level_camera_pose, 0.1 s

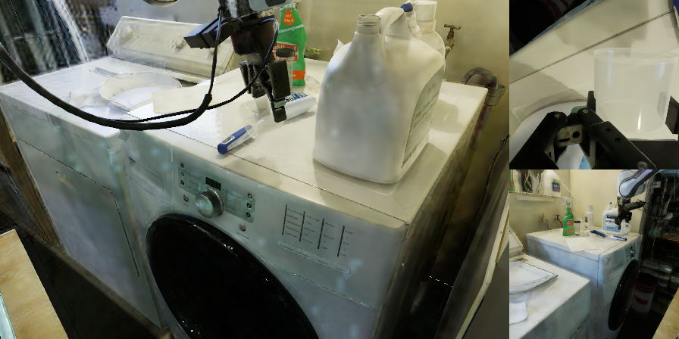R 23 266 583, 21 96 -17, -40 24 88, 63. Camera 347, -2 55 84, 100 3 0
R506566396521596483460524588063

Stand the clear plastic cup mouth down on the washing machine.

R502565399529595488461523589062
